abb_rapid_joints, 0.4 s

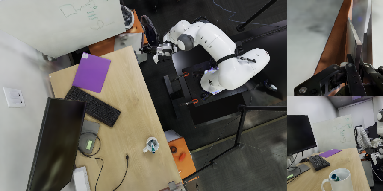R joints -71 97 2 -75 134 110 -88, 375 -514 -177, 88 -42 -23, 21 -9 97, 9. Camera 519 29 1126, -3 -8 -100, -95 31 0
MoveAbsJ [-70.8,97.4,1.6,-75.1,133.7,109.6,-88.1], vmax, fine, tool0;
g_MoveTo 8.9;

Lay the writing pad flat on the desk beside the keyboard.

MoveAbsJ [-72.7,93.8,1.5,-81.7,132.4,105.6,-89.5], vmax, fine, tool0;
g_MoveTo 0.0;
